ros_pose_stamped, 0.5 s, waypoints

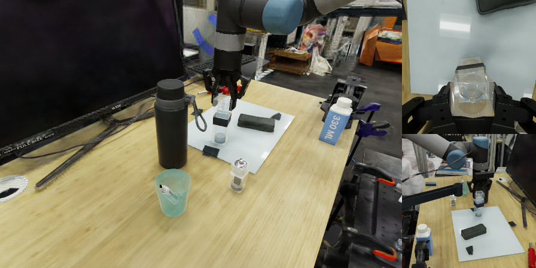R 591 14 140, 0 0 -100, -100 -9 0, 44. Camera 303 581 450, 45 -70 -56, -83 -56 4
pose: {position: {x: 0.5912, y: 0.0142, z: 0.1401}, orientation: {x: -0.738, y: 0.675, z: 0.002, w: 0.001}}
gripper: {position: 0.0436}

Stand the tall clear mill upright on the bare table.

pose: {position: {x: 0.5911, y: 0.0143, z: 0.1530}, orientation: {x: -0.738, y: 0.675, z: 0.002, w: 0.001}}
gripper: {position: 0.0034}
